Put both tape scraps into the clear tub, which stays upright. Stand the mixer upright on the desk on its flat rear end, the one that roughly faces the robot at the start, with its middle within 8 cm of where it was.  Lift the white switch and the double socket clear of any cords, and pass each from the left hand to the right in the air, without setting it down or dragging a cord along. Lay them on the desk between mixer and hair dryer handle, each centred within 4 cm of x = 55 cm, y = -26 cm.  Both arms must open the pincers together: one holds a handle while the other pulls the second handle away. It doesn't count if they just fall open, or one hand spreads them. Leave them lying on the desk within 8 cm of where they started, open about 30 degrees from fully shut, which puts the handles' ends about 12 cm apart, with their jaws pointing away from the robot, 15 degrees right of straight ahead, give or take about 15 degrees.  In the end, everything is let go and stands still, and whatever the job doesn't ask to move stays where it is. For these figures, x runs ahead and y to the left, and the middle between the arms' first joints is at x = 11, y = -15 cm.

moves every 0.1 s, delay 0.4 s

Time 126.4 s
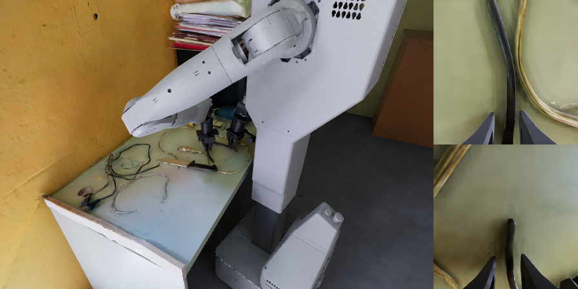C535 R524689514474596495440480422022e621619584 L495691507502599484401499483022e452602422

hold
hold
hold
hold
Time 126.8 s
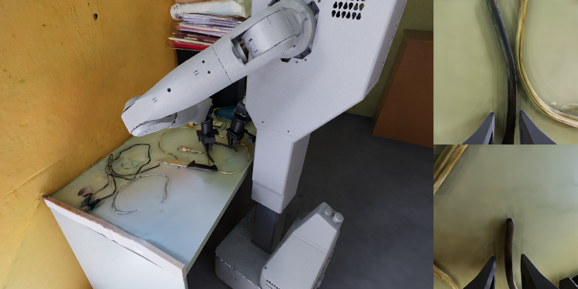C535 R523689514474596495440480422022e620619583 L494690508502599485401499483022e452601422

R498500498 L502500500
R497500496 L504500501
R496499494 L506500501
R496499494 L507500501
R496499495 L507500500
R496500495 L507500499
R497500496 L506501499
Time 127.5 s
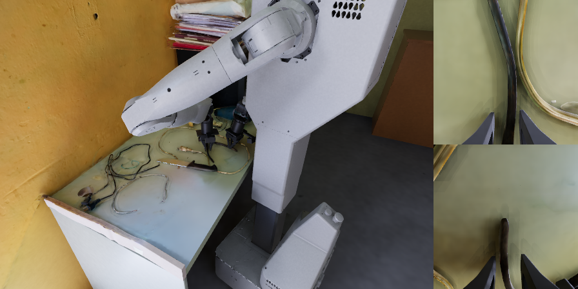C535 R522689512473596494441479422022e619620583 L495690509502599485402499483022e452602423

R499500498 L504501499
L503500498
L502500498
L503501498
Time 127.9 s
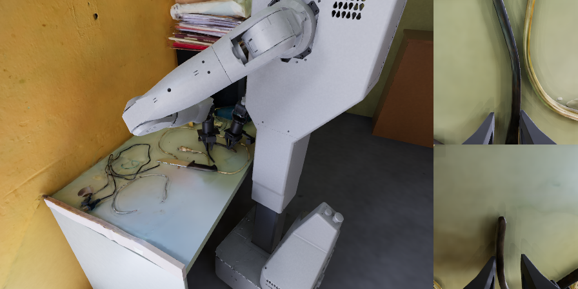C535 R520689510473596494441479422022e618621582 L496690510501599485402499482022e452602424

L502501498
hold
hold
hold
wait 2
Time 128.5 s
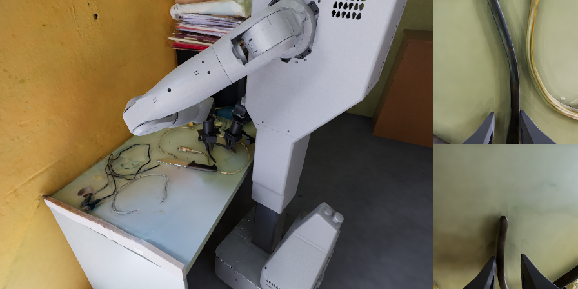C535 R520689510473596495441479422022e618621582 L496690510501599485402499482022e452602424

R502499502 L497498500
R504498505 L493496499
R505492504 L494486501
R506486504 L495478503
R507477502 L491463506
R507471502 L487454506
R502466511 L481456502
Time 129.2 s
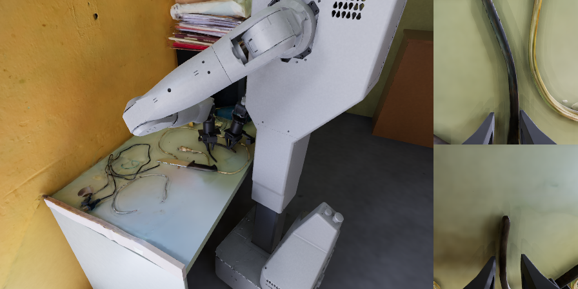C535 R522688511473596495440479422022e618621582 L497689508502599484402500482022e451601424

R496463519 L475462499
R491468524 L483479497
R490474522 L491492499
R495487512 L496499501
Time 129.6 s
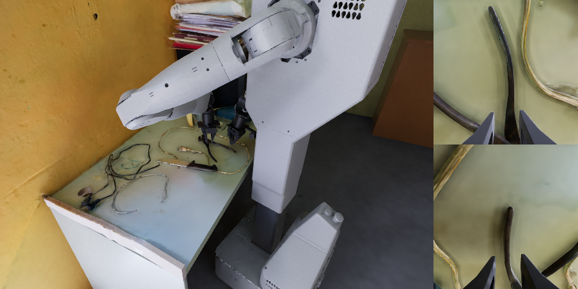C535 R525678511474596494440479423022e620618585 L495674510503599485402500482022e448595423

R499496504
hold
R501501498
hold
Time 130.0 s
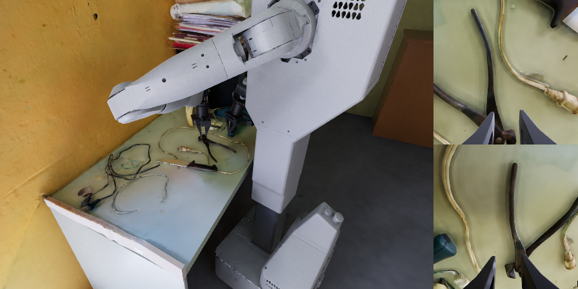C535 R521668520472596495440479423022e620613590 L490669508502599485402499481022e445590420

hold
hold
hold
hold
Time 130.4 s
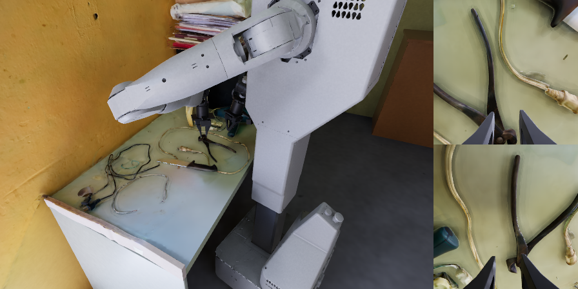C535 R521668520473596495440479423022e620613590 L490669509502599485402499482022e445590421

hold
hold
hold
hold
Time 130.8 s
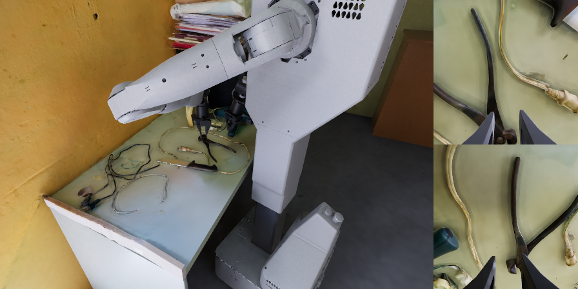C535 R521668520473596495440479423022e620613590 L490669509502599485402499482022e445590421

hold
hold
hold
hold
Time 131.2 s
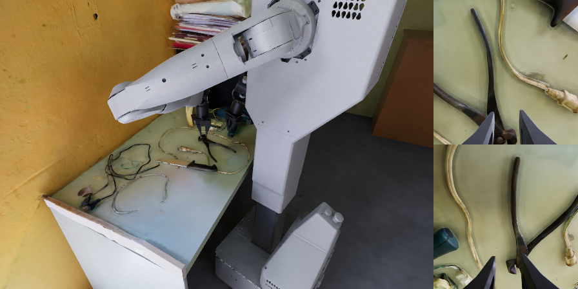C535 R521668520473596495440479423022e620613590 L490669509502599485402499482022e445590421

done
